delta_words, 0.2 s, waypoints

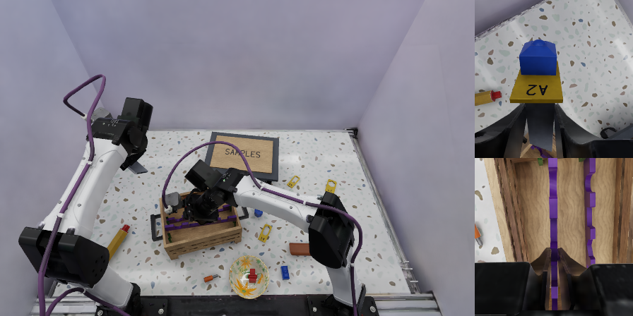R -103 747 340, -54 84 -6, -19 -5 98, 8. L -318 594 467, -58 68 44, 54 -7 84, 28. Camera 871, 2 78 62, 100 -2 0

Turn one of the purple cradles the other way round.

R left 2 down 14 away 2 tipnear 1 ccw 3 tipright 1 close 8 L right 0 tipaway 0 close 28
